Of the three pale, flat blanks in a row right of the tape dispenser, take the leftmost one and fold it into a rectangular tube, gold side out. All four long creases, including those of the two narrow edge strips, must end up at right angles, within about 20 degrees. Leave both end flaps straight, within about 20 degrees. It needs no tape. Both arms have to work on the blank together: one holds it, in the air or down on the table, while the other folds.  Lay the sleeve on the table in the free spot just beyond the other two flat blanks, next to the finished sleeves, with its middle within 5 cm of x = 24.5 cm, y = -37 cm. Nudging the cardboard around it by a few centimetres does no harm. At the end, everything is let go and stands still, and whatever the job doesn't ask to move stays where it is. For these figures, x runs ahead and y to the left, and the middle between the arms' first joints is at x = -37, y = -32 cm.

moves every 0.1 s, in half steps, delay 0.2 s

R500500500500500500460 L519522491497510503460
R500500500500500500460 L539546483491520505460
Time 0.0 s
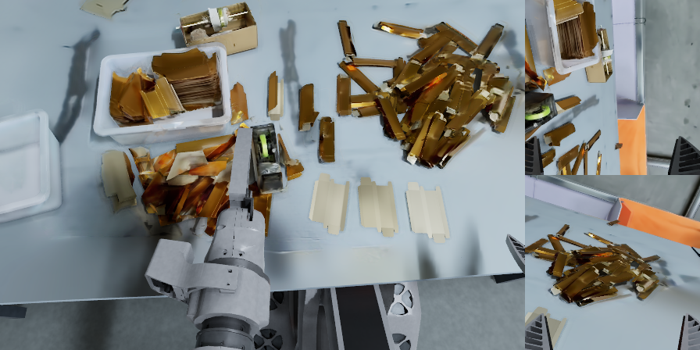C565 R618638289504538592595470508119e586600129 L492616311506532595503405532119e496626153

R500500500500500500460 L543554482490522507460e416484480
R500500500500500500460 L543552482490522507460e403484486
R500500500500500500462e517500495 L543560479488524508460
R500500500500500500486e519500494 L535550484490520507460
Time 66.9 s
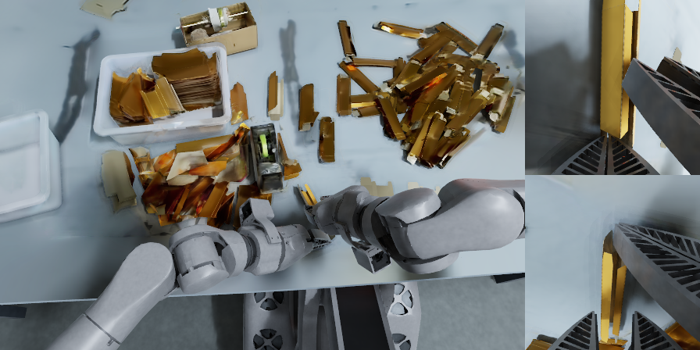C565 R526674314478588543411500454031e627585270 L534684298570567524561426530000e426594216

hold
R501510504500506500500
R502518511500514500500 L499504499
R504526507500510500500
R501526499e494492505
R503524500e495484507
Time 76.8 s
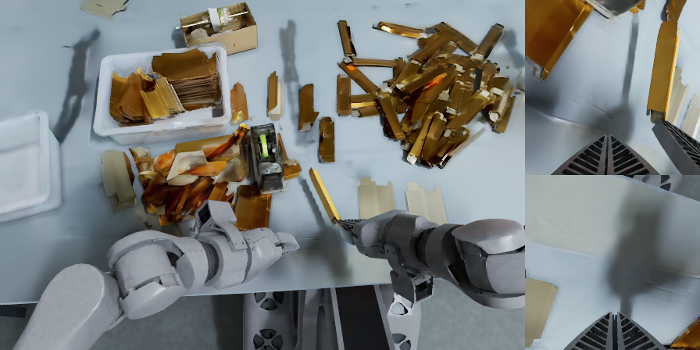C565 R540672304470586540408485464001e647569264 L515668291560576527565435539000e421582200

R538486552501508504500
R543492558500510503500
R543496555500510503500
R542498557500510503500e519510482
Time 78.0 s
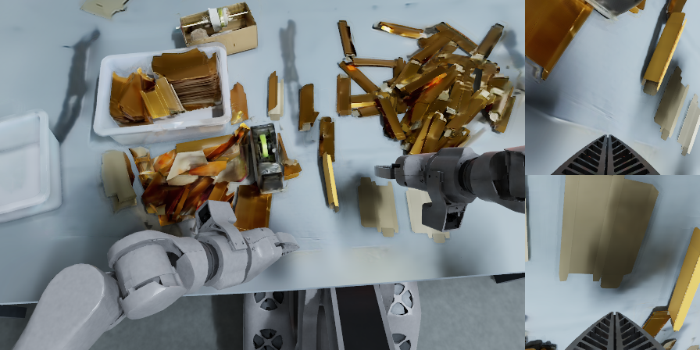C565 R562672335471584546404478482000e656570256 L515668291560576527565435539000e421582200

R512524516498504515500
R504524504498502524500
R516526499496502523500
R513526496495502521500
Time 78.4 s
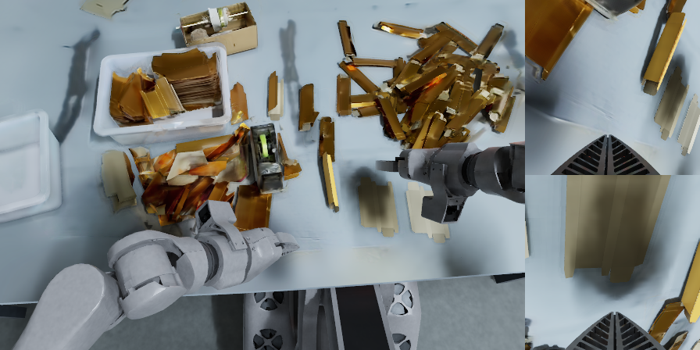C565 R564675339465581547407468485000e658573253 L515668291560576527565435539000e421582200

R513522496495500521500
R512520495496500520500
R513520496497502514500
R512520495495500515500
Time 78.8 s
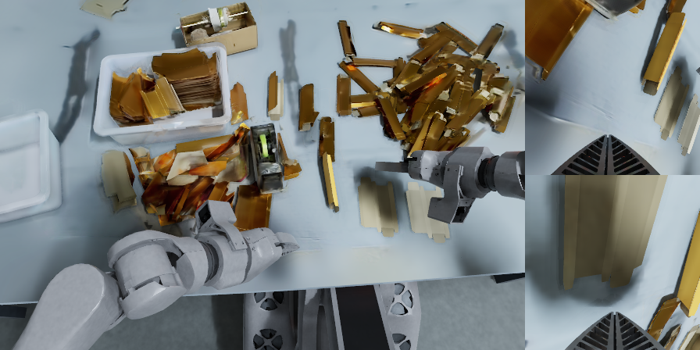C565 R565678339452575545413452486000e661576248 L515668291560576527565435539000e421582200

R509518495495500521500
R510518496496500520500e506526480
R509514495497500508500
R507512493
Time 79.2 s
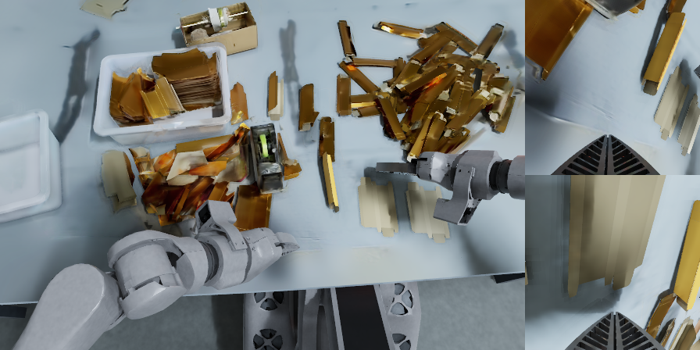C565 R566679340443570544419442487000e663579246 L515668291560576527565435539000e421582200

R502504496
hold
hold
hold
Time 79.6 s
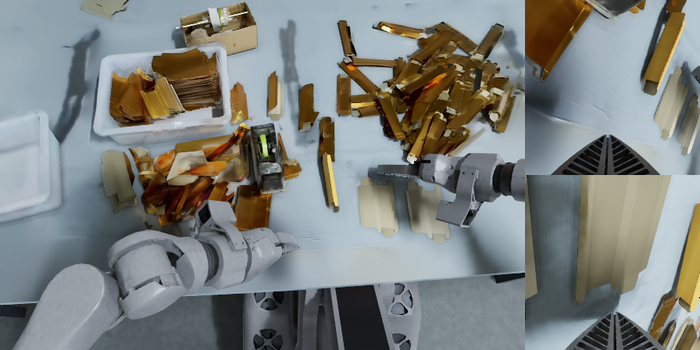C565 R567681339442569543421440488000e664580244 L515668291560576527565435539000e421582200

hold
R491480484503502492517
R483460470506504483517
R469450461508504482513
R464458452506504483500
R473476465505502490500
R470484465505502490500
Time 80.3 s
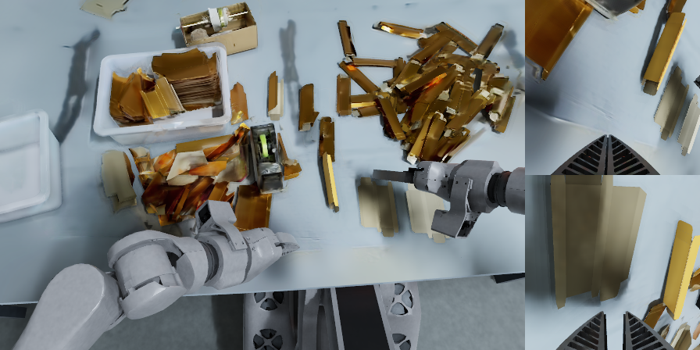C565 R562674330453574547413452489015e665578243 L515668291560576527565435539000e421582200

R465490453505504485500
R464490455503500489500
R459500453503500489500
R458506449505502485500
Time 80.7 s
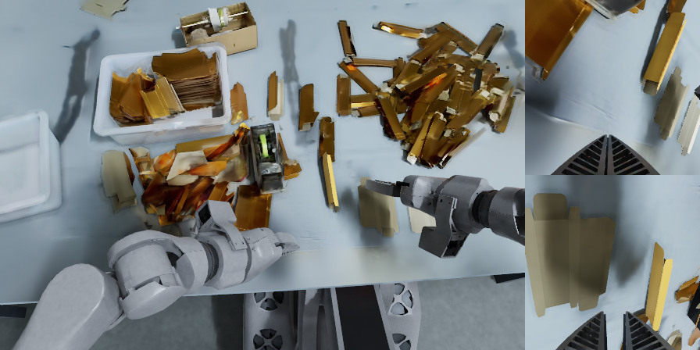C565 R557671324459576550409459489015e664578245 L515668291560576527565435539000e421582200

R459508453502502490500e469528529
R463512463502502490500e464532528
R466516469503502489500
R463516469502500490500
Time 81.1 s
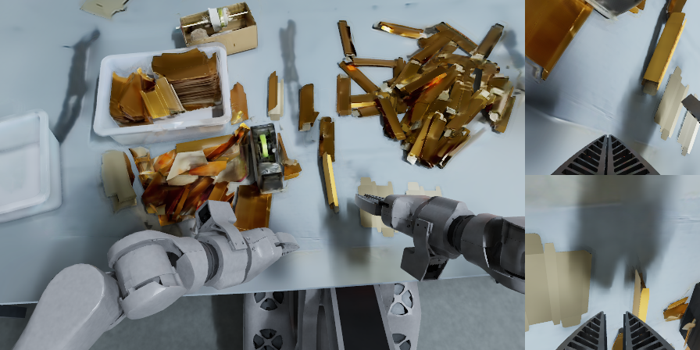C565 R550672316469578554405470490015e657582251 L515668291560576527565435539000e421582200

R472510479500500494500
R478510491500500494500
R483512497502502493500
R483512497503500494500
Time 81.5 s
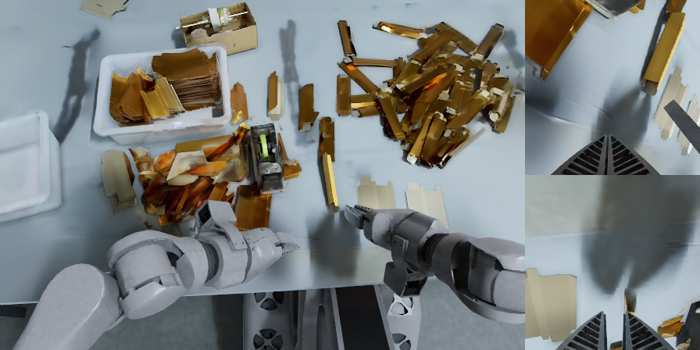C565 R545675312474580555403476490015e650586257 L515668291560576527565435539000e421582200

R486510497502500496500e472494523
R490510498e475488523
R493504504503502497500
R494506503503502494500
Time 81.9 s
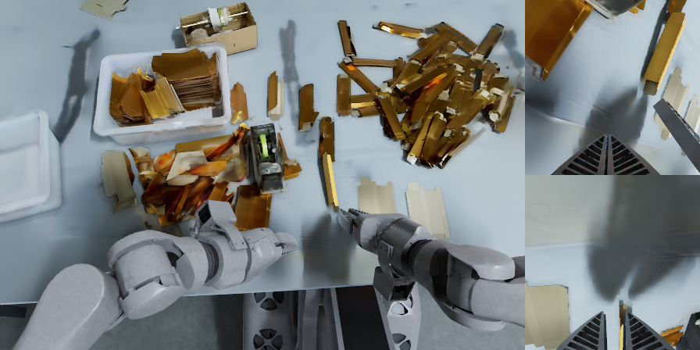C565 R543677311477580556403479490015e645587260 L515668291560576527565435539000e421582200

R494510497
R493510495e479486519
R499506499e487482515
R497494508
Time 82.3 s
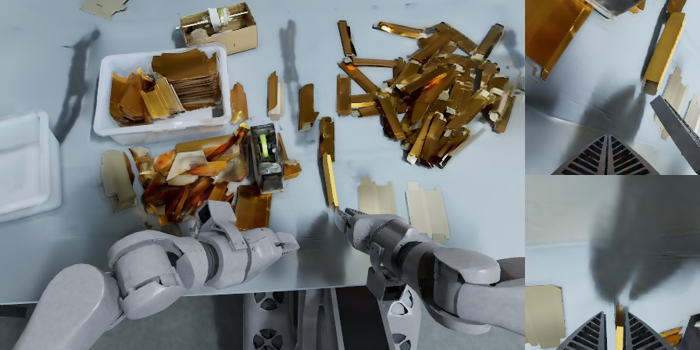C565 R541678311479580557402481491015e641587263 L515668291560576527565435539000e421582200

hold
hold
hold
hold
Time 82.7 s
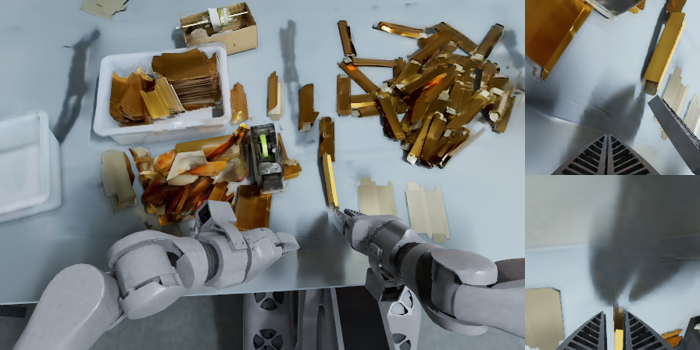C565 R541678311480580557402481491015e640585264 L515668291560576527565435539000e421582200

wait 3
R500508506503498497500
R498514510
R497510508503496497500
R497510503e488486511
R497510503e487484512
R492502512
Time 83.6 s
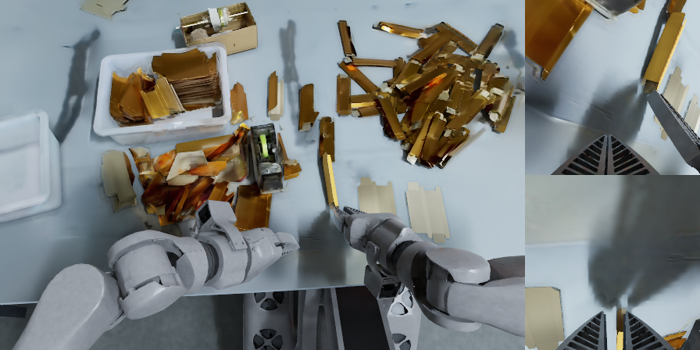C565 R541680312480579558402483489015e639585265 L515668291560576527565435539000e421582200

R497504508
R498506504
R497510503e490490510
R497510500e488486511
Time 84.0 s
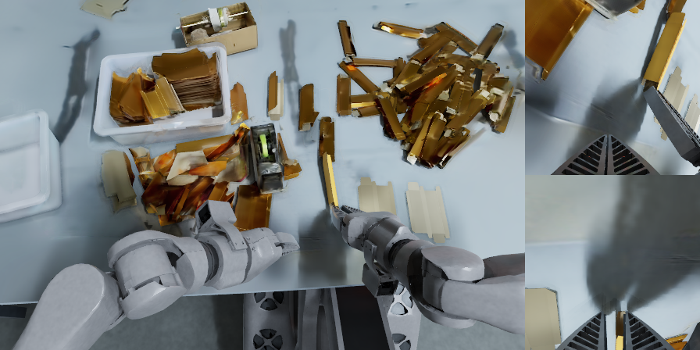C565 R541681314480579558402483489015e637583266 L515668291560576527565435539000e421582200

R497498506
R500498503
R500500500
hold
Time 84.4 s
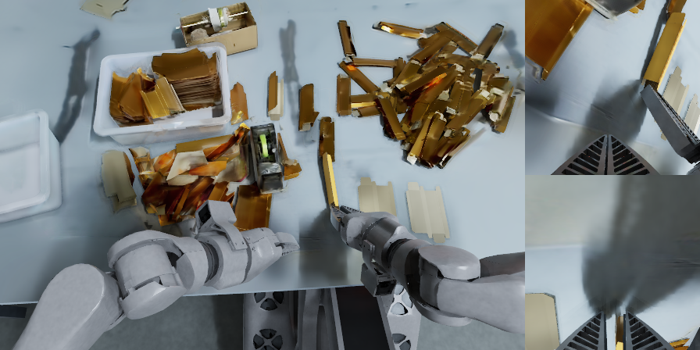C565 R540683314480579558402483489016e636581268 L515668291560576527565435539000e421582200

R500500500500500500484
R500500500500500500484
hold
hold
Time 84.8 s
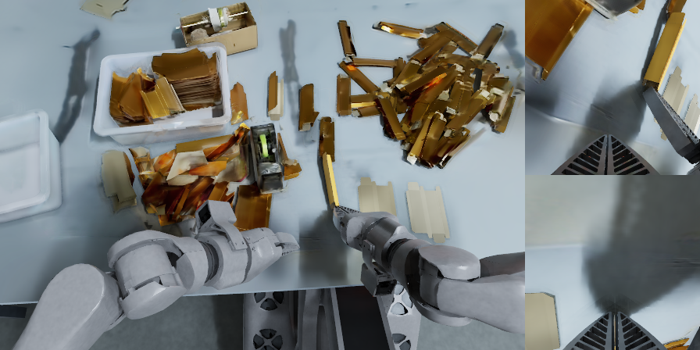C565 R540683314480579558402483489001e636581268 L515668291560576527565435539000e421582200

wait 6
R500496500
R500492500
R500486500
R500482500
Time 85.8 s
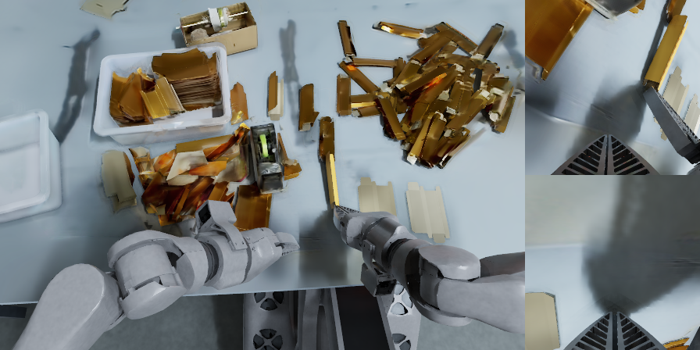C565 R540682314480579558402483489000e636581268 L515668291560576527565435539000e421582200

R497486500e494480508
R496494501e493484507
R494496503
R499498501
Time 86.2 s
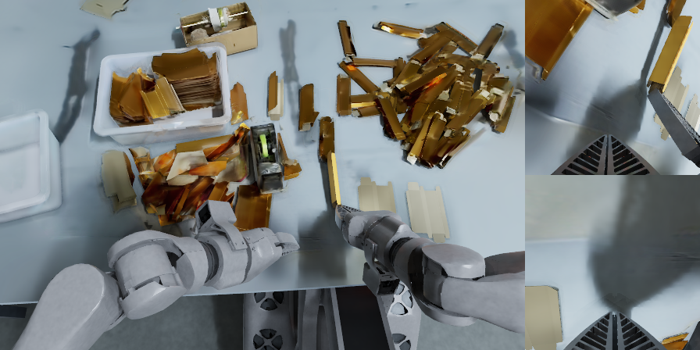C565 R541680314480579558402484489000e636579268 L515668291560576527565435539000e421582200

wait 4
R504498504
R510496510
R520496519499500501500
R527498527500498503500
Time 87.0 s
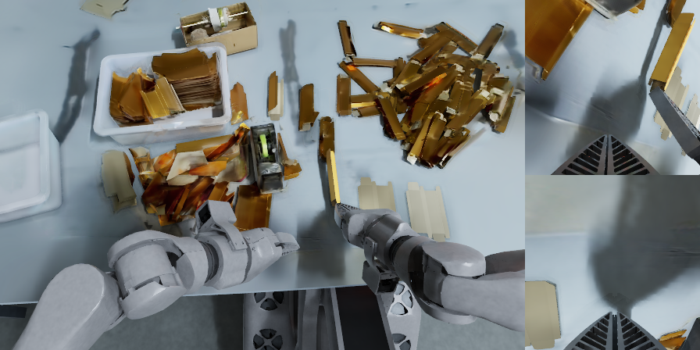C565 R541680316480579558402483489000e637577268 L515668291560576527565435539000e421582200

R538498538500498506500
R544498544498498510500
R549498547498500513500
R551500549498500515500
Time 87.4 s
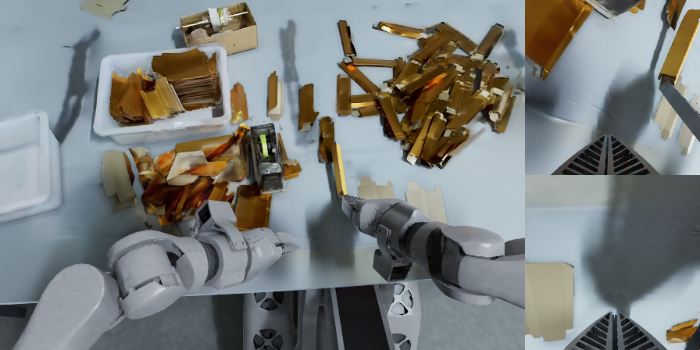C565 R545679321475578557403479487000e643575265 L515668291560576527565435539000e421582200

R552502547496498520500
R551504543495498521500
R538504530497500511500
R530506524497500508500
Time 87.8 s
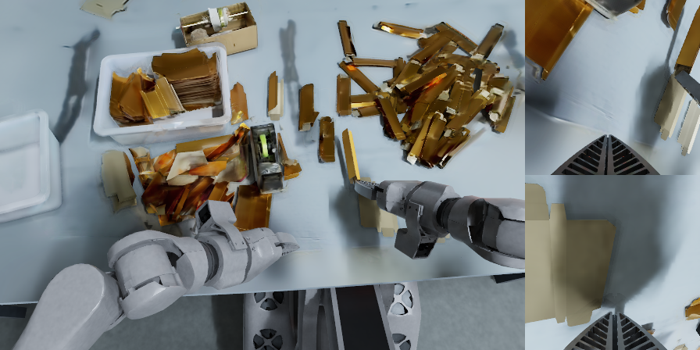C565 R553679330463575555407465486000e654573257 L515668291560576527565435539000e421582200

R522506521497500511500
R528506521495500510500
R518506508497500506500
R515506508497500506500
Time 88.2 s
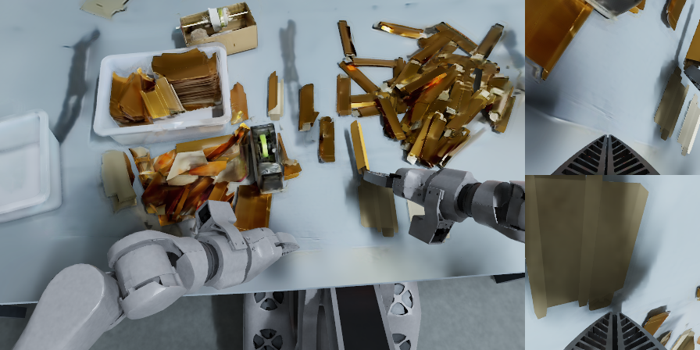C565 R559680335457573553411457486000e659572252 L515668291560576527565435539000e421582200

R511506509497498508500
R512508508498500507500
R510508505497500506500
R508506503
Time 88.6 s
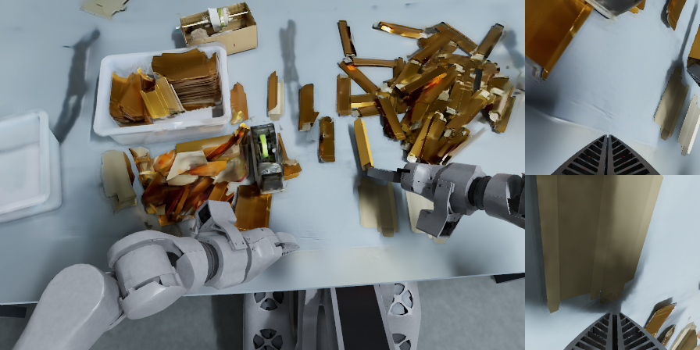C565 R562680337452571552413452487000e661573250 L515668291560576527565435539000e421582200

R508506503497500506500
R505506506497500508500
R506506503497500506500
hold
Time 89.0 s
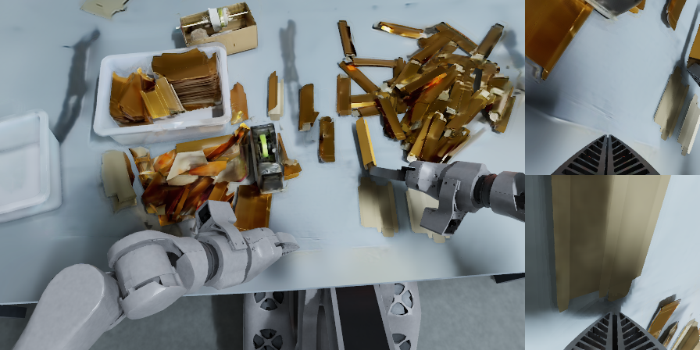C565 R563681338450570550415448488000e661573249 L515668291560576527565435539000e421582200

R499502499
hold
hold
hold
hold
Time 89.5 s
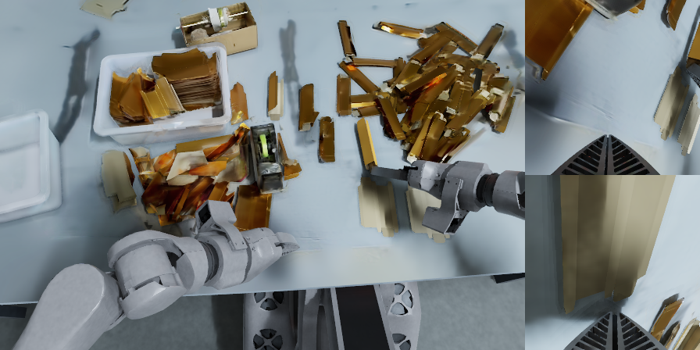C565 R564682339449570550416447488000e661574249 L515668291560576527565435539000e421582200

hold
R499502501500498500514
R499502501500498500510
R502500493500500500507
R502498487
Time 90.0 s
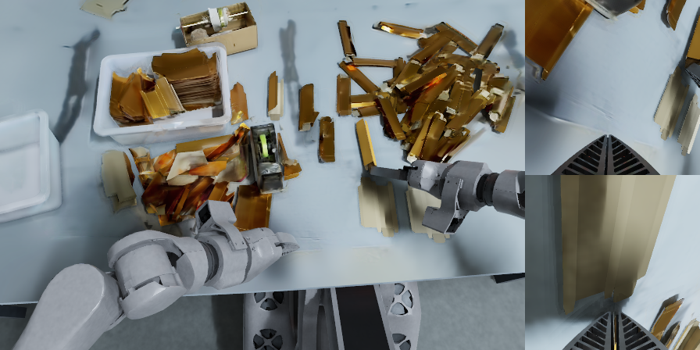C565 R564682339448570550416447488006e661574249 L515668291560576527565435539000e421582200

R511490482
R518486475
R522470482499502493500
R524458491498502486500
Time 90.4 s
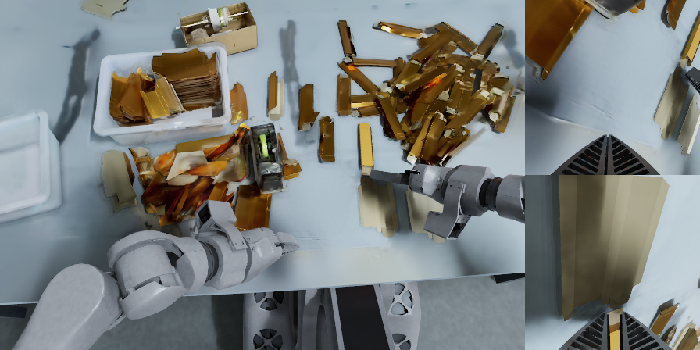C565 R564681335448570549416446488010e663573247 L515668291560576527565435539000e421582200

R518452502498502486500
R514454512498502486500
R507456529498500483500
R498456542498500483500
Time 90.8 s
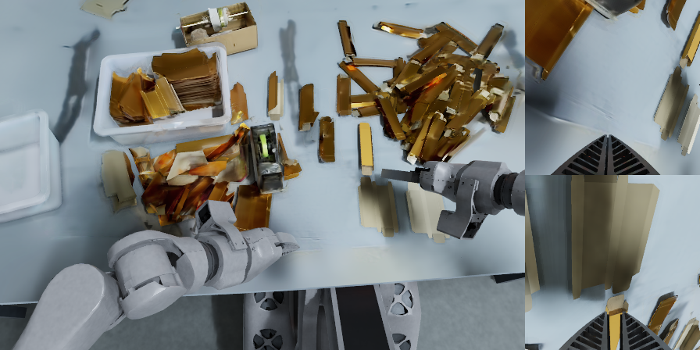C565 R568674333455575549412454491010e665568246 L515668291560576527565435539000e421582200

R495462556499500484500e466480545
R492470556499500487500e463486545
R496488537498500489500
R493492531497500491500
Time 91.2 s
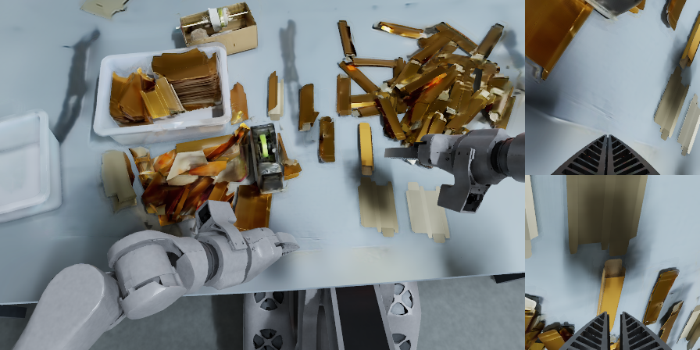C565 R568665343464580548407463492010e660562253 L515668291560576527565435539000e421582200

R492488535499500493500
R495490532
R495492527502500496500
R495492521
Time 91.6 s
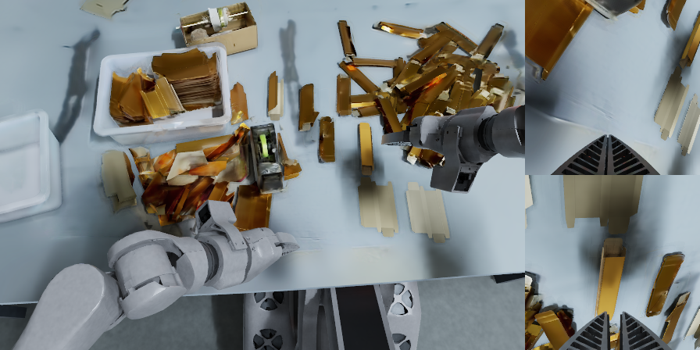C565 R567664349469583547405468493010e654560259 L515668291560576527565435539000e421582200

R495494515499500496500
R498496513
R498496513
R500496511
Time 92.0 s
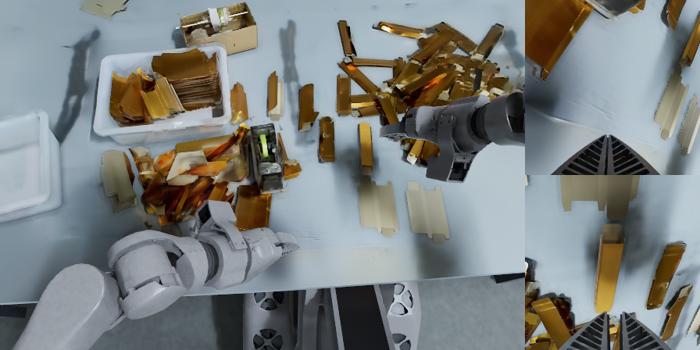C565 R566663353471584547405471494010e651559262 L515668291560576527565435539000e421582200

R497496511
R497496511500500497500
R497498506
hold
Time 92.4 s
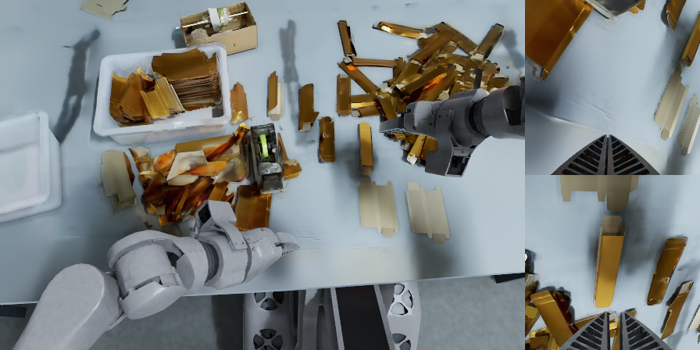C565 R566662355472584547404472494010e649559263 L515668291560576527565435539000e421582200

hold
hold
hold
hold
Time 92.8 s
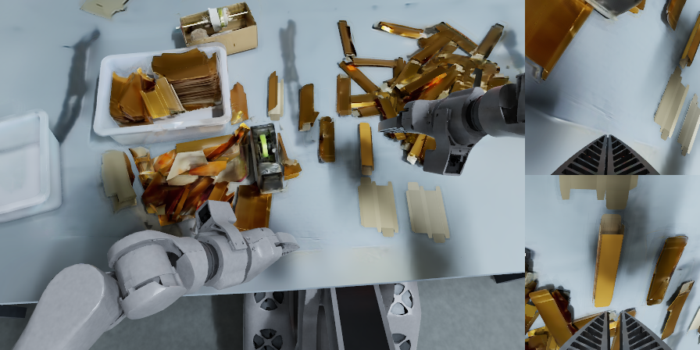C565 R566662355473584547404472494010e648559264 L515668291560576527565435539000e421582200

hold
hold
hold
hold
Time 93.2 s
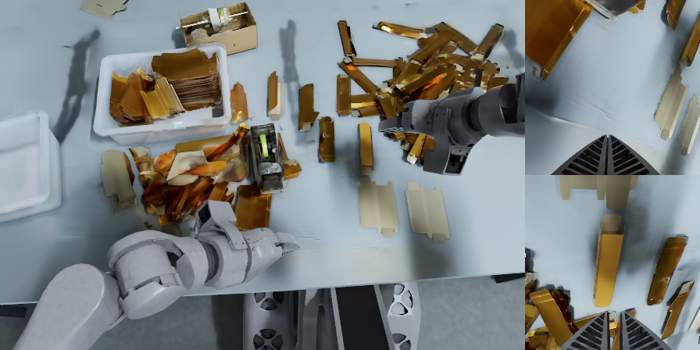C565 R566662355473584546404472494010e648559264 L515668291560576527565435539000e421582200

hold
hold
hold
hold
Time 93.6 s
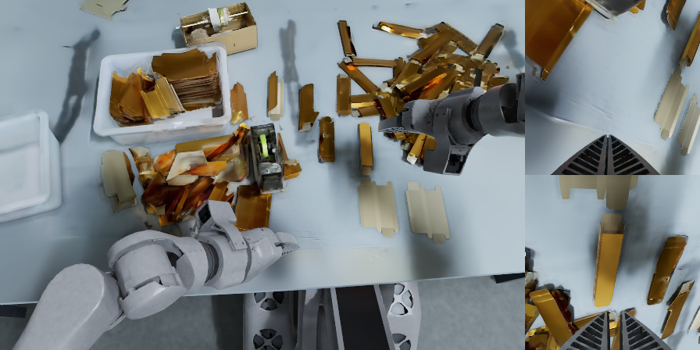C565 R566662355473584547404472494010e648559264 L515668291560576527565435539000e421582200

hold
hold
hold
hold
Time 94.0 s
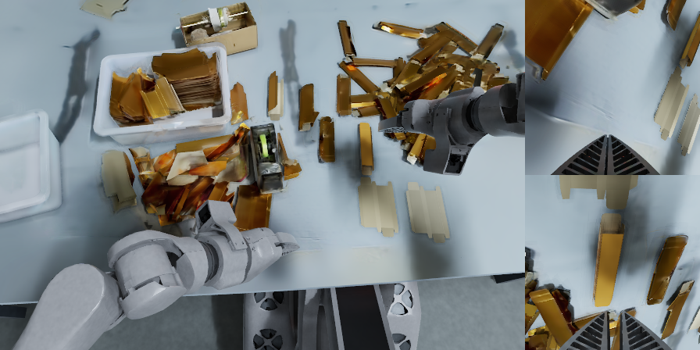C565 R566662355473584547404472494010e648559264 L515668291560576527565435539000e421582200

done
